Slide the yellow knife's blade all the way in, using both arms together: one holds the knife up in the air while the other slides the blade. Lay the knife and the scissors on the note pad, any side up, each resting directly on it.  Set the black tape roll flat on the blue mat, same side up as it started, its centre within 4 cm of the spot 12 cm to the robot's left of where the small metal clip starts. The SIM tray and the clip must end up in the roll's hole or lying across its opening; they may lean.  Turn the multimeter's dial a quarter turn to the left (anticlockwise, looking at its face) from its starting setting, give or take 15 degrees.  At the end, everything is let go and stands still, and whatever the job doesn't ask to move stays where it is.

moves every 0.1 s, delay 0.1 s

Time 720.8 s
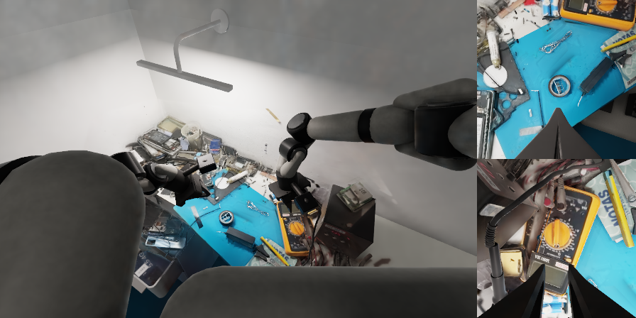C545 R539641335527593476408517465022e569541305 L476629340558579519531501405000e408550262

hold
L500500500499500500530
L500500500499500500530
L500500501500500500524
L500501500500500500505
hold
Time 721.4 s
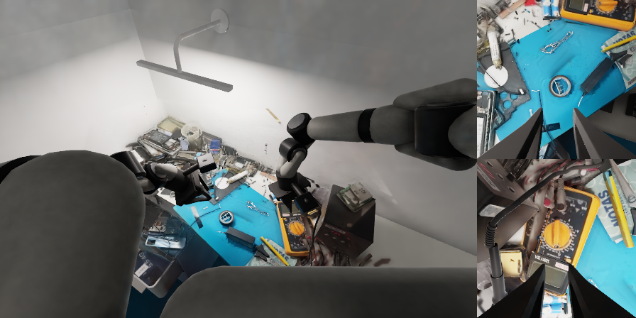C545 R539641335527593476408517465022e569541305 L476629340558579519531501405030e408550262

hold
hold
hold
hold
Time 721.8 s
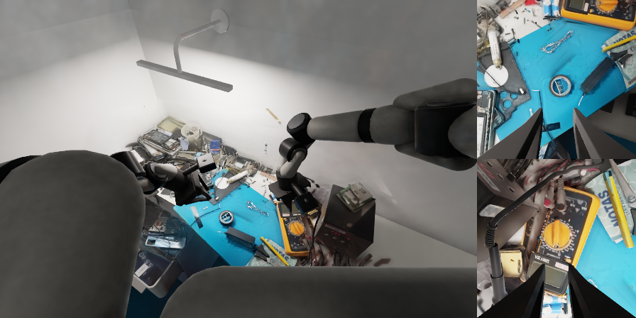C545 R539641335527593476408517465022e569541305 L476629340558579520531501405030e408550262

hold
hold
hold
hold
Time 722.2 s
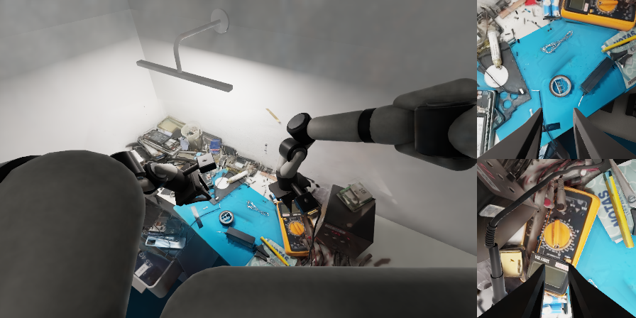C545 R539641335527593476408517464022e569541305 L476629340558579520531501405030e408550262

hold
hold
hold
hold
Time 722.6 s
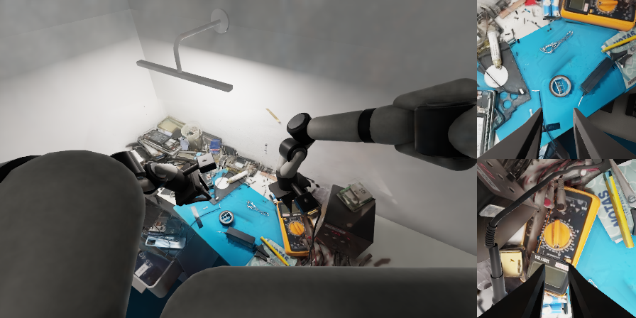C545 R539641335527593476408517464022e569541305 L476629340558579519531501405030e408550262

done
